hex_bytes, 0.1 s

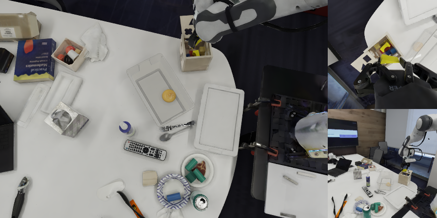R 150 788 540, 0 100 3, -56 3 -83, 69. Camera 992, 0 96 26, 100 0 0

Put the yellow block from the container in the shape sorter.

8027FC84F7FD7FC7F6632
